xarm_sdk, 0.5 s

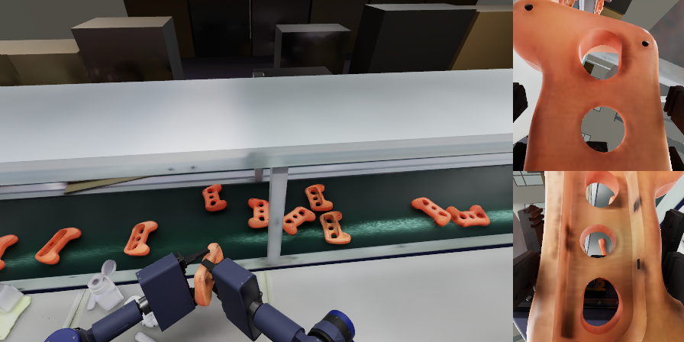R 327 104 231, 62 71 -33, -29 -18 -94, 69. L 357 116 219, 61 -79 -6, 31 17 94, 81. Base. Camera 45 -3 794, 76 0 -65, 0 -100 0
right.set_servo_cartesian([327.1, 104.4, 230.7, -109.4, 5.5, -43.4])
right.set_gripper_position(718)
left.set_servo_cartesian([357.4, 115.7, 219.4, 93.6, 20.3, 39.1])
left.set_gripper_position(838)
base.move(0.0, 0.0, 0.0)

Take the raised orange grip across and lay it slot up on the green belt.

right.set_servo_cartesian([333.9, 107.3, 225.5, -111.0, 3.4, -41.9])
right.set_gripper_position(544)
left.set_servo_cartesian([343.5, 142.6, 222.6, 93.1, 20.2, 39.0])
left.set_gripper_position(850)
base.move(0.0, 0.0, -0.1)
